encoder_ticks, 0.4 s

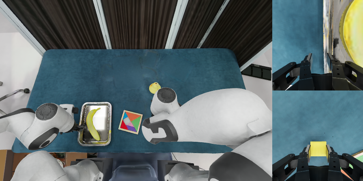R joints 10 2 13 -167 -3 169 111, 310 -116 49, 0 0 -100, -76 65 0, 32. L joints -43 -34 90 -175 84 141 -83, 222 336 43, -5 6 -100, 4 -100 -7, 32. Camera 104 -12 877, 40 1 -92, 3 -100 0
2160,2070,2199,151,2019,3967,3309,32,1554,1664,3069,61,3003,3657,1101,32

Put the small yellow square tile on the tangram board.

2161,2070,2199,151,2019,3967,3309,0,1607,1375,3085,52,3035,3422,1145,32
